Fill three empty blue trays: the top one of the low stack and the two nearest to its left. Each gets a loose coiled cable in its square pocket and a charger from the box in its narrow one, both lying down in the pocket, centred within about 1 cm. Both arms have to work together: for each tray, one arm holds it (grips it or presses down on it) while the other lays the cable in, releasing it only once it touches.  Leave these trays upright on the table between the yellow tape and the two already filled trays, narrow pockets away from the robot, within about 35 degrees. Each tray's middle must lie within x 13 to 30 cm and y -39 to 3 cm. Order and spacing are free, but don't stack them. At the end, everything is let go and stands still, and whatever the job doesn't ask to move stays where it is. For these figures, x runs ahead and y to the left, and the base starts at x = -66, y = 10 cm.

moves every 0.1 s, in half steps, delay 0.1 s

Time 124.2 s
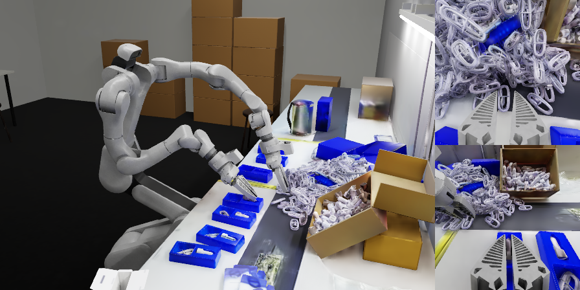C520 R540701625571566475465502406013e403662649 L577706655536593489472499404041e498581716 E500527

R509502494 L494518499
R509498494 L496516499
R507496497 L496514499
R506496497500500498517 L496510501
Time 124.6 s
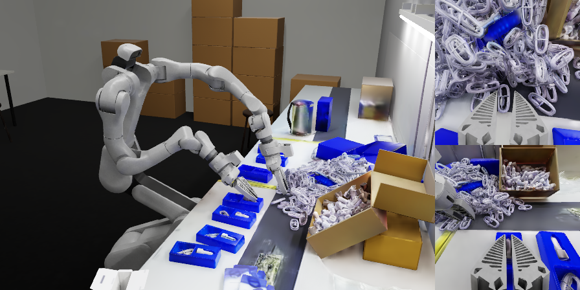C520 R541702624571565475465501406012e403662649 L577709655536593489472499404041e498582715 E500527

R506496497500500498517 L496506501
R506494497500502500511
R504496497
R504498497
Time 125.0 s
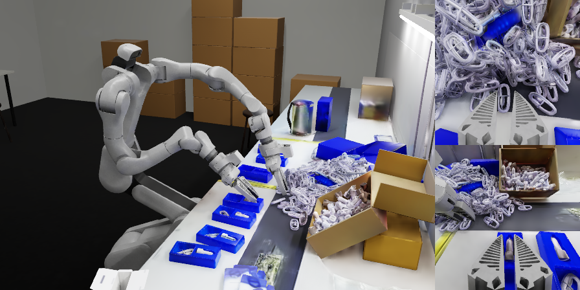C520 R541702624571565474465502406027e403662649 L577709655536593489472499404041e498583715 E500527

R504498497
R504496497
R504498497 L498502498500500500495
L498500498500500500495
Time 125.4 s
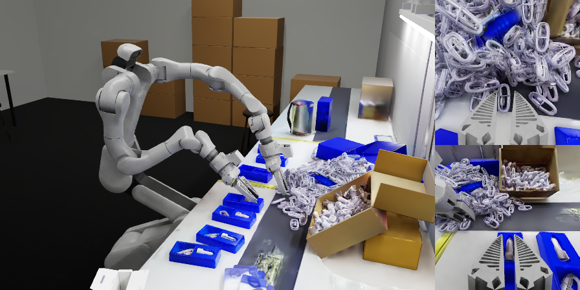C520 R541702624571565474465501406027e403662649 L576709655535593489472499404039e498583715 E500527

L500500500500500500490
L502500500500498500490
L502500500500498500490
L500500500500500500490
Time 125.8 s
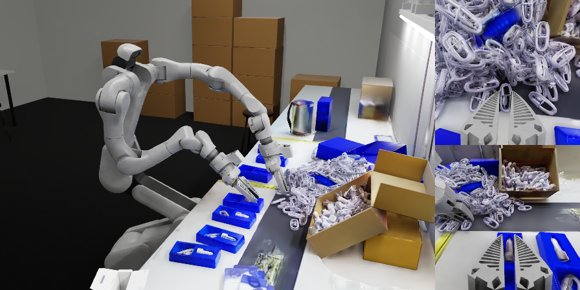C520 R541702624571565474465501406027e404662649 L576709655535593489472499404028e498583715 E500527

L500500500500500500495
L500500498500500500495
R500480500500498498500 L500500498500500500495
R500462500 L500500500500500500505
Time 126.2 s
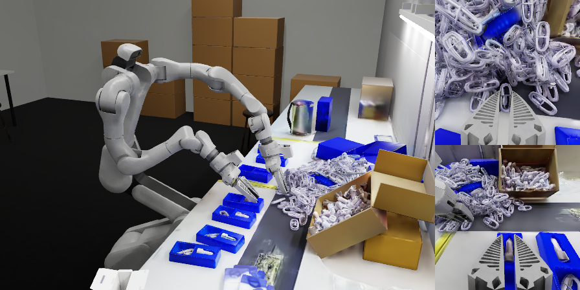C520 R541701624572565474465501406027e404663647 L576709655535593489472499404027e498583715 E500527

R497468493500480498495
R494484489501464496495
R489496476497454494490 L498482500
R485506476495448497490 L498464500
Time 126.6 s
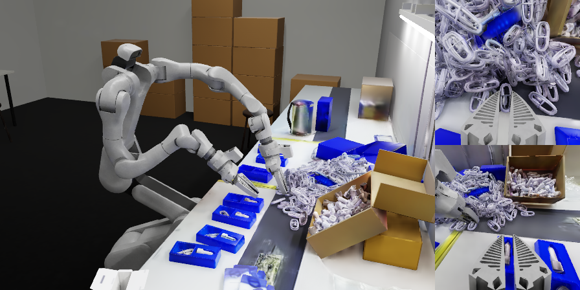C520 R542695622578562490485504401018e402664632 L576709655535593489472500404027e498581716 E500527

R479516475496446499491e458490296 L492432501
R479516475495448497494e453464295 L486410503500502500500
R481522477494448499495 L451426491500518500500
R482526489496448503500 L415452481502534502500e503454558
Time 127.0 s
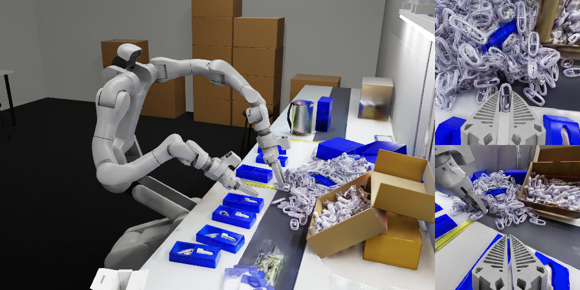C520 R540697620577560523527502404000e398659595 L567695653533593487464499407027e499573723 E500527

R486524492496448503500 L392476476505544505500e501468549
R497516493496450501500 L386490477505546505500
R502510489496458499500 L381498474505548505500
R504502487498466498500 L382496469503548506500
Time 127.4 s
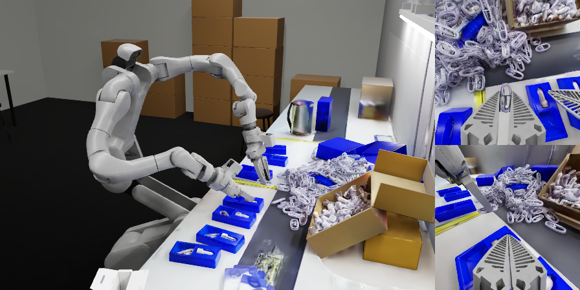C520 R538700620566561544554503416000e398650579 L547694648526595481440501420027e498567728 E500527

R502506491498478498500 L384498467505548507500
R504512491498490498500 L385500463505546507500
R502514500 L401510448505542505500e500512469
R500514502 L419522438505538503500e499526453
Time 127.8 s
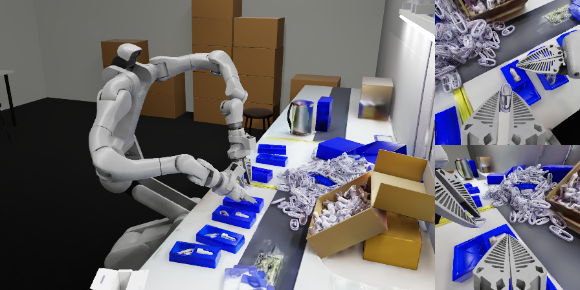C520 R539702619562561550562502421000e402647575 L526693640516596477418500442027e498566726 E500527

R498508502 L442532452505528503500
R496508503 L461524465503520504500
R494508503 L482512481502510502500
R494506503 L493504495
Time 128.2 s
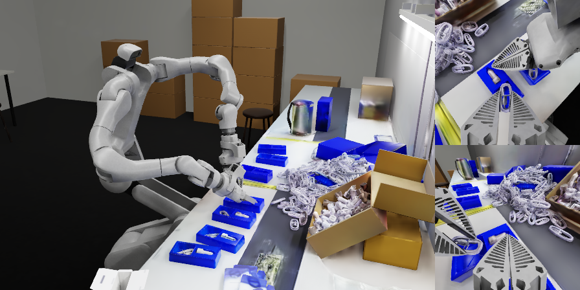C520 R539702619562560550562501421000e402647575 L518698632511597477411499455027e497569719 E500527

R494506503
R494506503
R494506501
R496506501
R496506503
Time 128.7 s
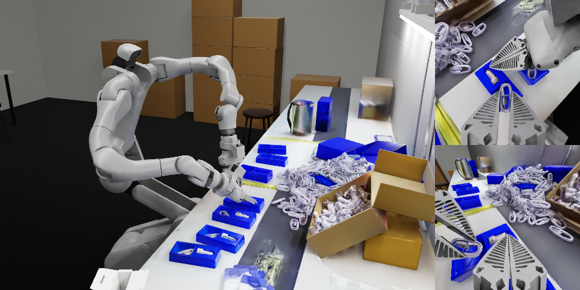C520 R539702619562560550562501422000e402647575 L518698632511597477411500455027e497569718 E500527

R496504503
R496504501
R496504501 L503508495
R496504503 L504516491500502500500
R496504503 L500526492
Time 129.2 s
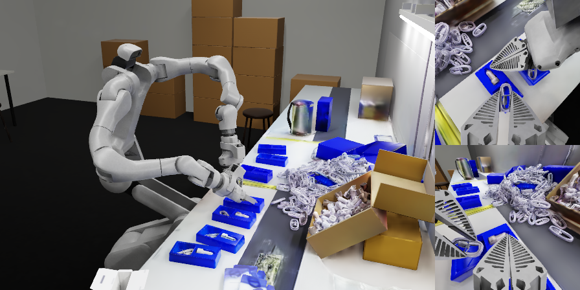C520 R539702619562560550562501422000e402647575 L519700631511597477411500455027e497570717 E500527

R496504503 L500532498
R496506501 L498532500
R496504501 L500530498
R496504503 L499526496
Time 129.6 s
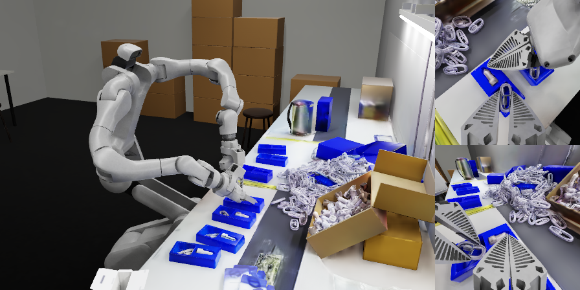C520 R539702619562560550562501422000e402647575 L518705631511597478410500456027e497573716 E500527

R496504503 L499522496
R496504501 L501516496
R496506501 L501514496
R496506503 L502508498e503512506
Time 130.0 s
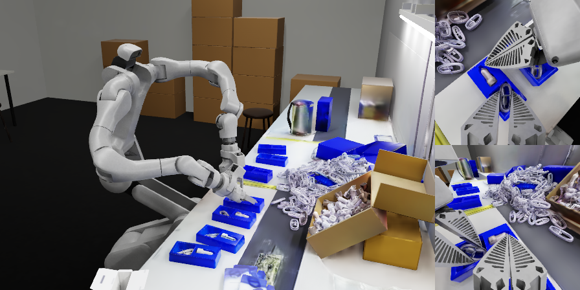C520 R539702619562560550562501422000e402647575 L518708631511597478410500456027e497575715 E500527

R496504503 L502506498e503510507
R496504501 L500504502
R496504501 L503504504
R496504501 L503502504
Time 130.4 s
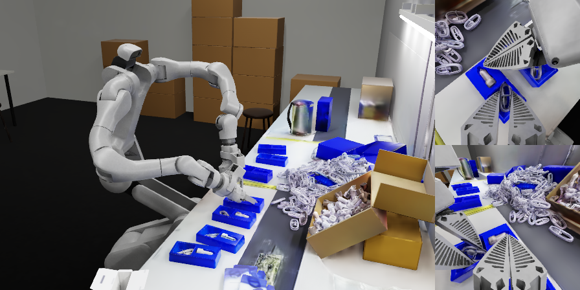C520 R539702619562560550562501422000e402647575 L518708630511597477410499456027e497577715 E500527

R496504503 L503502504
R496504503
R496504501
R496504501
R496504503 L500502500500500500514
R496504503 L500500500500500500507
R496504501
R496504501
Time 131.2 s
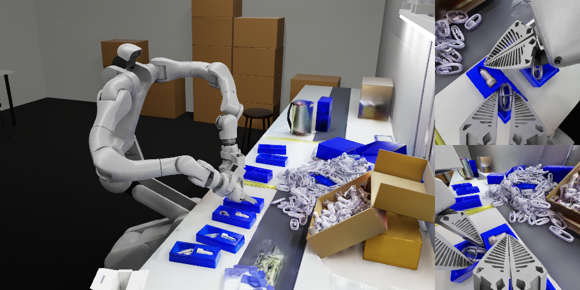C520 R539702619562560550562501422000e402647575 L519708630511597477410500456035e498576716 E500527

R496504503
R496504503
R496504501
R496504501
R496504503 L497482505
R496504503 L496464509
R496504501 L508450519498498498500
R496504501 L518444529498494498500
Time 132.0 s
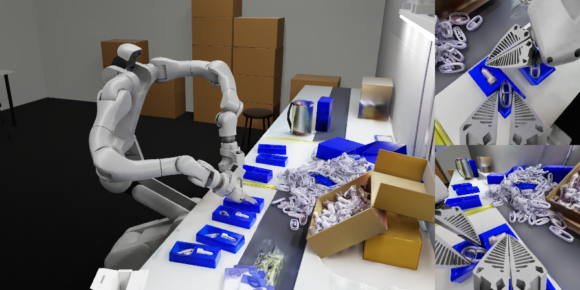C520 R539702619562560550562501422000e402647575 L518702634511597477411499455035e498573721 E500527

R498484500 L551448554498486498500
R498464500 L578452571497478496500
R536450487506518501525 L586460592497474496540
R572444474512534500525 L582468601497474496540e502498599
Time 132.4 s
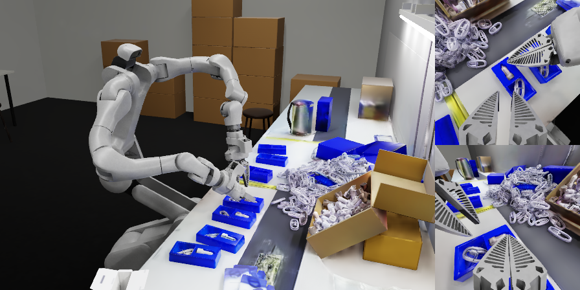C520 R543697616565560546555503417016e406649577 L532693648516596477418500443060e499569735 E500527

R598448469516546501516 L574480610497476496540e498510608
R612454467518550501500 L558498623498480498528
R618456466520552500500 L550504627498482498518
R618454468522552498500 L550500623498480498506
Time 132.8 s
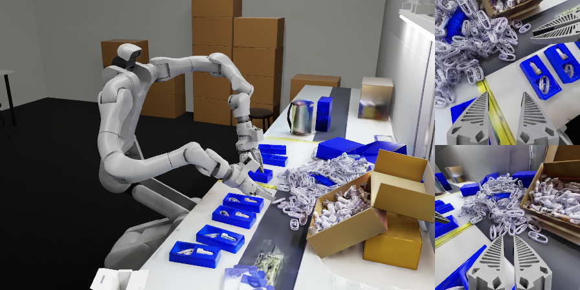C520 R562691608577558528527511404025e417653588 L543692668520595478426500433096e497569751 E500527

R619458473524550499500 L552498623498480498500
R622462477527548501500 L554496622497482496500
R628470488531542500500 L552498625497482496500e465518582
R632478499533536502500 L552498625498480498500e463520576
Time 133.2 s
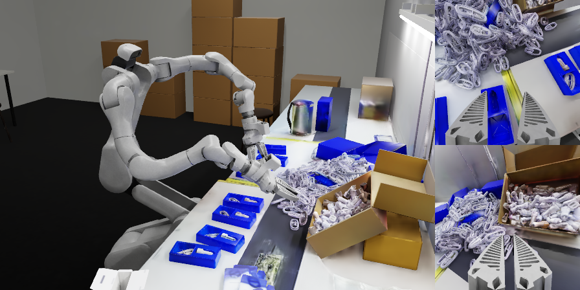C520 R585686600582556509493527404025e438653606 L554691692526594479435501424096e492570767 E500527

R629490502535528502500 L545508628498480500500
R623492507535522500500 L546508628498480500500
R592494503526514499500 L550502625498480498500
R566488504518510499500 L550502625498480498500
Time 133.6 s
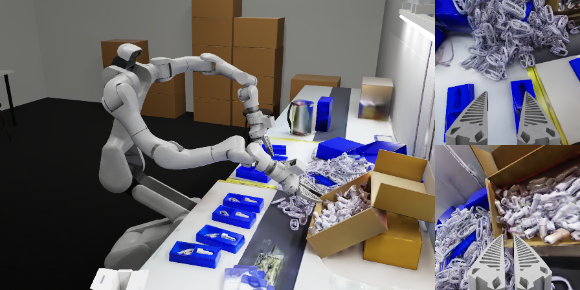C520 R607688600582556508476547415025e457641616 L565692719529594481446500416096e484573779 E500527

R536488497510506498500 L543508620498482498500
R516488501 L538512617498484498500
R506492497 L528520607500484498500e479522526
R504494497 L522526598500484498500e480526524
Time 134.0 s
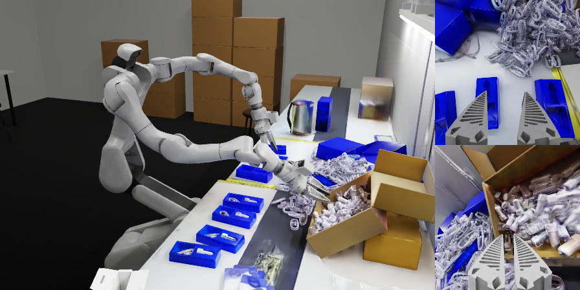C520 R610688600583556509475549417025e461636616 L573692738533593483455500411096e481574784 E500527

R504494497 L504536577498490502500
R503492495 L503530558498492502500
R502494498 L507512527
L504504509
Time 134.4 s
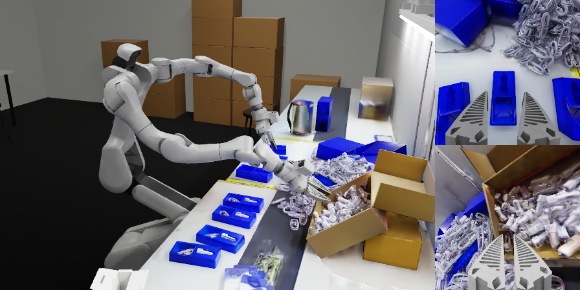C520 R610687600583555508475550417025e461636616 L573698750533593485460499408096e478577787 E500527

L504500499
L504500499
L504500499
L504500497
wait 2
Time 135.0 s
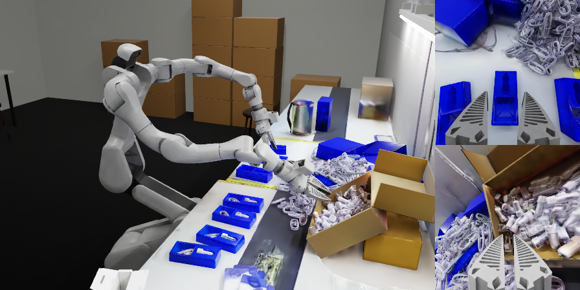C520 R611687600583555508475550417025e462636617 L573698750533593485460499408096e479577787 E500527

hold
R511510504500500500495 L511516496
R520518510500500500495 L523532494502500498500
R529524515498500500493 L521542492
R531524514 L513542492
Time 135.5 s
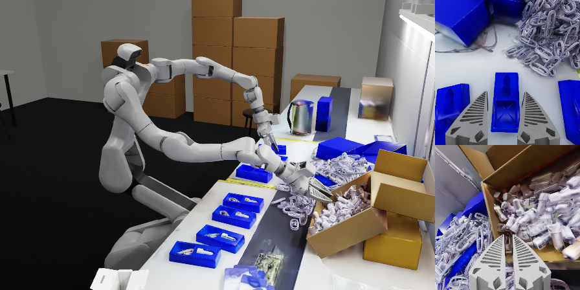C520 R614690601583555508475550417018e463633617 L577703750534593485460500408096e481579785 E500527

R522520510 L507538495
R511514504 L503532495
R504514501 L502518498500500500495
R501514504 L502506498500500500495
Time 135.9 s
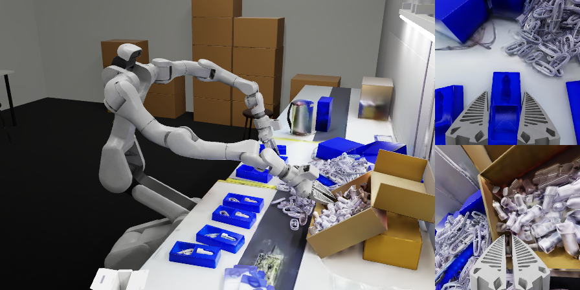C520 R616694602583555508475550417016e466629618 L577709749534593485460500408093e483582783 E500527

R501508504 L502500500500500500490
R500504502 L502500500500500500490
R498502498489498504500 L502500498500502500490
R497502493477498508500 L502500498500502500490
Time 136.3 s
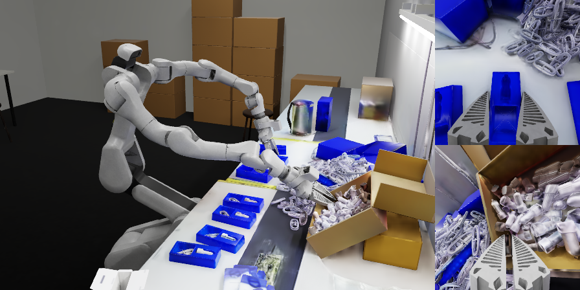C520 R616694602582557506474546415016e467629619 L578709749534593485460500408087e483581783 E500527

R495500487465500511500 L500478500500500500495
R495498483459500512500 L500458500500500500495
R493496485459498512500 L493428487500500500495
R493496485459498512500 L489410476500498500505
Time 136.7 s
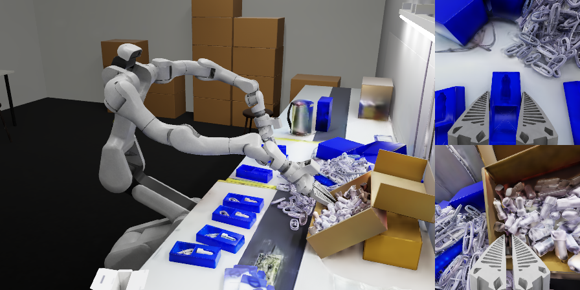C520 R616694599578562492472523407016e468627622 L577702748534593485460500408087e482579783 E500527

R495496487463500511500 L475436433
R496496491469500510500 L461470400500496500500
R507500495483500505511 L449492381e506518497
R520504496494500501511 L452496375500498500500e512526490
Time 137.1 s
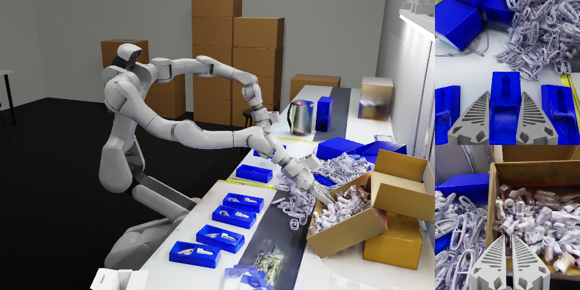C520 R615695596574564479471502404022e471621627 L571692728535593487464500407087e482578783 E500527

R518506497498500500507 L440514377500496502500
R512500500 L442512375
R506496501e509476506 L449502371498496500500
R504498499 L449502369
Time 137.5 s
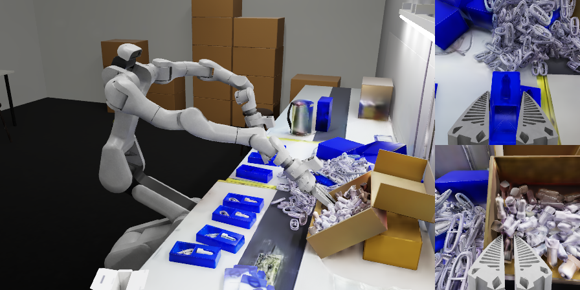C520 R617696596574564479471502404026e474613629 L560693705535593488467500405087e487581777 E500527

R502498500500498500495 L449502369500498500500
R502498500500498500495 L446502368500498500500
R502498498498500500490 L446502366498496500500e547464406
R499502496498500500490 L452492367
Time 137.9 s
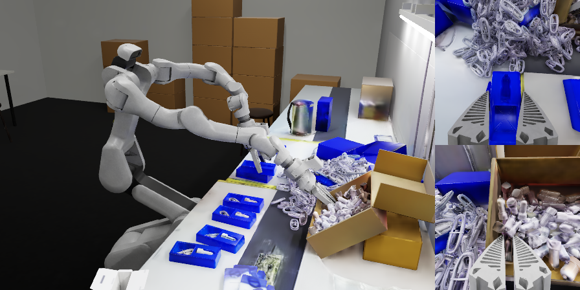C520 R617695597574564479471502404017e475612629 L549697684533594490471500404087e494581764 E500527

R499500496498500500492 L470476361497496494500
R500500498498500500493 L462492363499496496500e525450361
R496486501500500500495 L473524389499494494500e517482373
R494482501500500500495 L490516435497498494500
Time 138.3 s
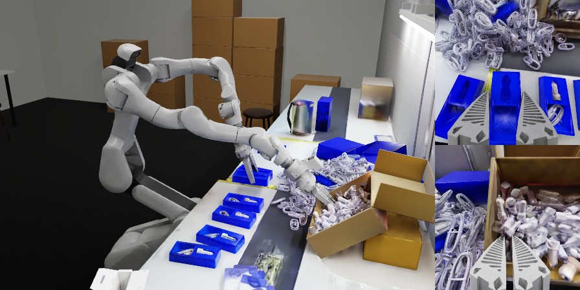C520 R617695596574564479471501404016e475609632 L542698659536593491475500403087e500575741 E500527

R493466503500500498505e463592476 L485536452500496500500
R478452512499500494500e424682462 L488546468500494500500e501512443
R469454500499502494500e411718439 L486534482e498494456
R447436490498506488500e382762414 L500520488
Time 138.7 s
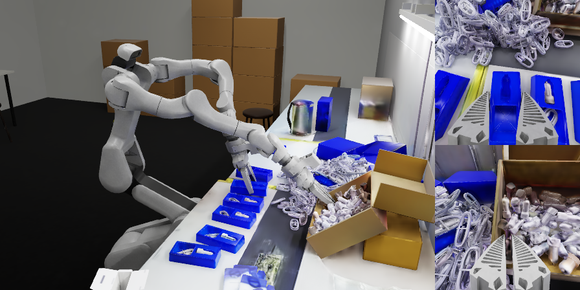C520 R613694601573565480474500404015e476604638 L539706655536593492477501403087e500576731 E500527

R414424496497500482500e341806382 L506510489
R415426494498500480500e343808371 L501508496
R367416507496494476500e293852366 L501506496e493474473
R317420521497482476500e250884342 L501504496498500500514e492466467
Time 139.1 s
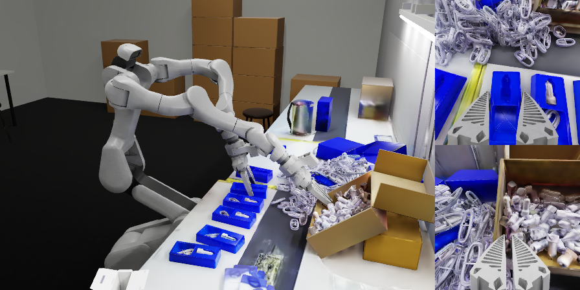C520 R613694601573565480474500404015e475605641 L539709655536593492478500403087e500575728 E500527

R266424532497470476500e207910317 L509490492500500498509
R216428546497456476500e162928287 L505492495500500498505
R165432558498444478500e118942255 L503494495
R122436568500432478500e080950228 L502478498e495472495
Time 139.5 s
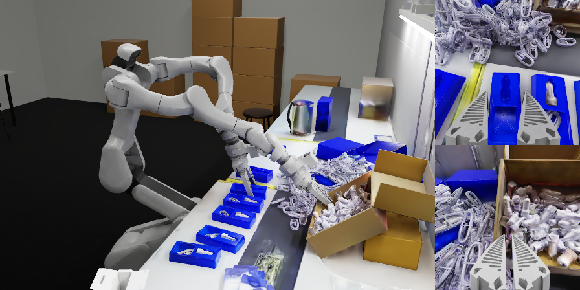C520 R612693602572567483478499403015e475605641 L540708654536593492478500402096e499571725 E500527

R092438571504432469500e039952197 L502460498e491458498
R500500500500500500500 L500500500500500500500 B500500500
R500500500500500500500 L500500500
R495510507
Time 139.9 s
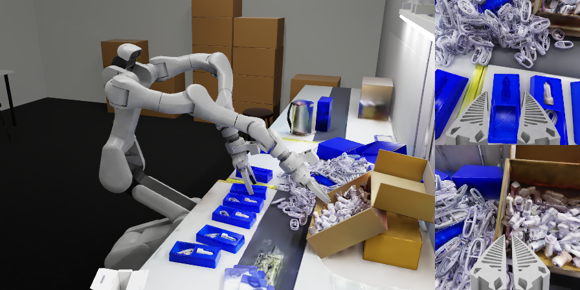C520 R613691602572568484480498402014e475605640 L539706655536593492478500402096e498568724 E500527

R485520507499496506500 L501490496
R496510501
R496508501
R496508501
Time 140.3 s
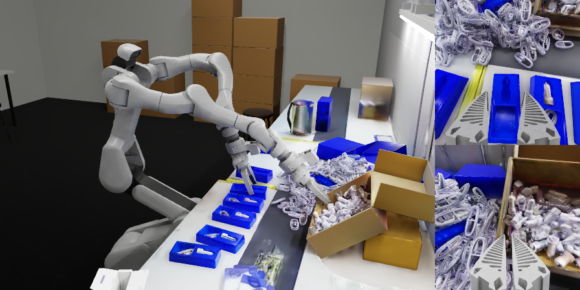C520 R611693603570570485482497402014e475606641 L540705654536593492478500402096e498568724 E500527

R498508500
R498506500
R498506500
R498506500
R502492498 L500482502
R506478497 L500464502
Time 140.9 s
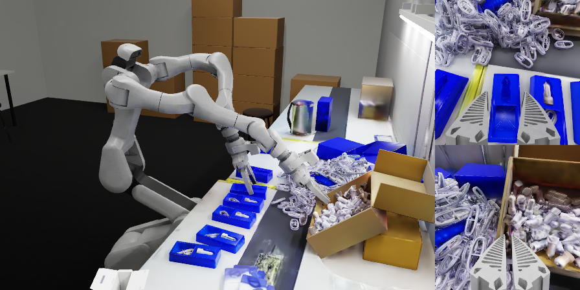C520 R611693603570570485482497402014e475605640 L539703655536593492478500402096e498566726 E500527

R511462496 L521452526500490498500
R519444494 L540450551500482498500
R519432492 L563460576499472496500
R519426490502502498500 L576472587499466494500
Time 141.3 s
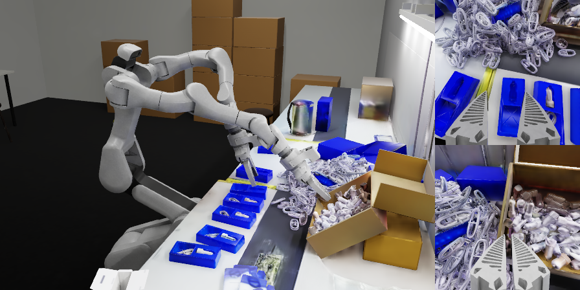C520 R612687603569570485482497402014e476602639 L545695663537593496488500401096e498563731 E500527

R519422492504504497500 L578486597501462494500
R519420492503504495500 L580488599501460496500
R520418496503504495500 L580496601499460496495
R518420499506504497500 L582502600499460494495
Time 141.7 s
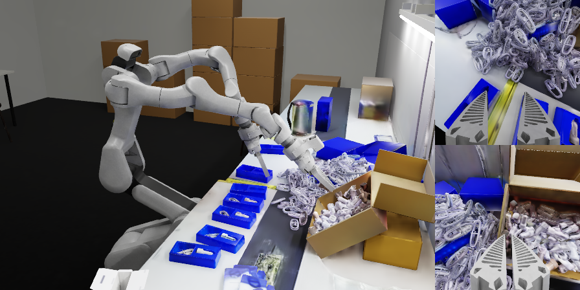C520 R615673601570570485480498402014e477596638 L562693684539592508517501402092e498563738 E500527

R516428501506504497500 L578512601501458494490
R515436495 L574520602501456496490
R510458498 L567526593502460498490e510548512
R506476499 L561526586501464496490e510552510
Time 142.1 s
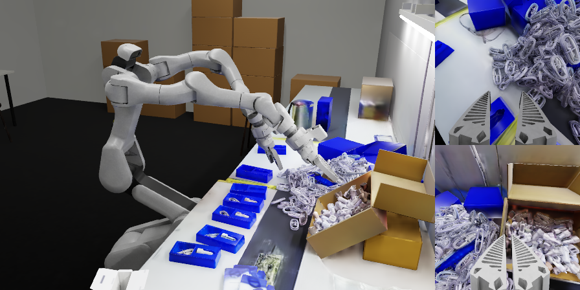C520 R616666601570570485479500402014e478592637 L575694700539591517541500409079e499567740 E500527

R504486501 L541528567502472498490
R505486503 L530520549502480498490
R505486503 L515510524500490498490
R505486503 L504508509500496500490
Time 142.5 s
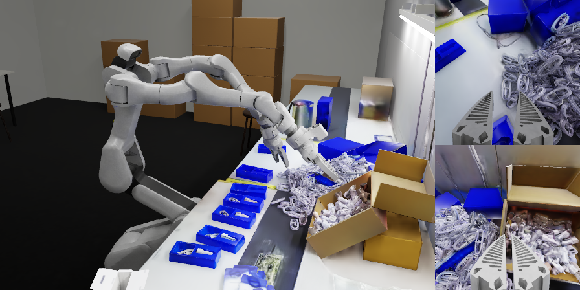C520 R616665600570569485479500402014e478592637 L581698710537590523553500415062e500572741 E500527

R504490501 L502504502500498500490
R502494502 L502504500500498500490
L500504500500500500491
L500504500500500500495
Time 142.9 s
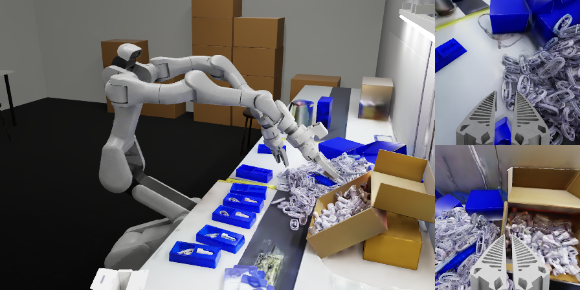C520 R617664601571569485479500402014e478591637 L582698710537590523554500416046e500573740 E500527

hold
hold
hold
hold
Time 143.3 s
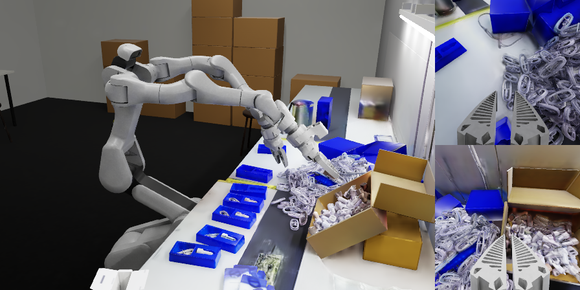C520 R617664601571569485479501402014e478591636 L582698710537590523554500416045e500573740 E500527

hold
R500502500e500502498
R505504503e501506494
R509510504e502512487
R510520510502498500500e503522481
R506538509502496500500e500534478
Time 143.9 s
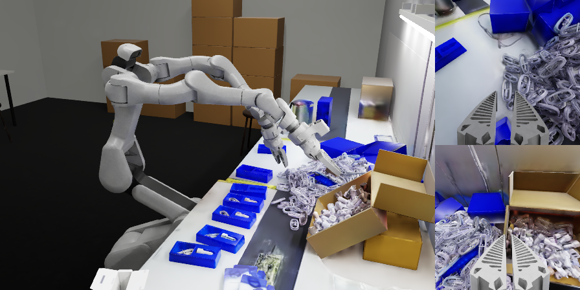C520 R619663603572568486479502402014e478593633 L582698710537590523554500416045e500573740 E500527

R509542513502496500505e499540474
R511540516e499542464
R508542511502498498500e496550458
R503548507e492558459
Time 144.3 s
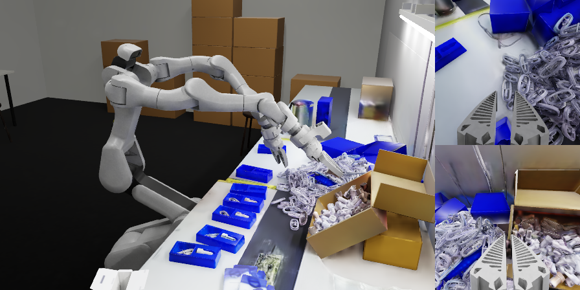C520 R622667606573567489481504402013e478599628 L582698710537590523554500416045e500573740 E500527

R505534507503498495500e491554451
R505522505503498493500e488550447
R505506503502498491500e484552446
R505486507500498488500e477562431
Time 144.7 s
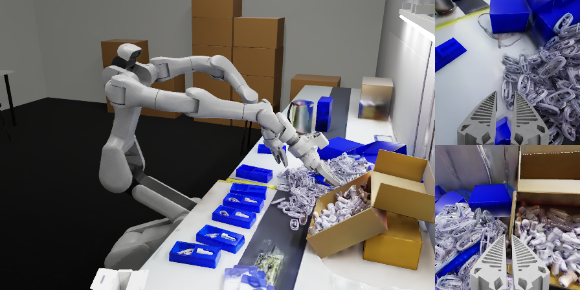C520 R620676607573567491482506402013e475610622 L582698710537590523554500416045e500573740 E500527

R502476512499498486500e468572408
R497472515499496484500e462578383
R488472535501492482500e452580365
R476470555501488482500e444576354
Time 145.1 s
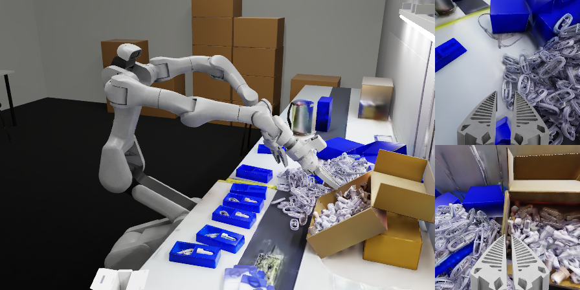C520 R618674603575565488480506402010e473616618 L582698710537590523554500416045e500573740 E500527

R461476560499488482500e433576352
R440488548498490480495e418588357
R418494538496492478495e399602344
R500500500500500500500
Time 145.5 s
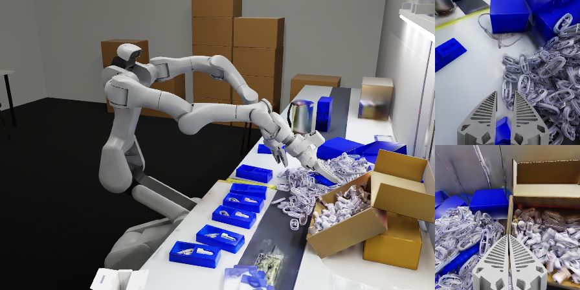C520 R618672605576565490481506402000e471618615 L582698710537590523554500416045e500573740 E500527

R500500500
hold
R498510502
R498510502
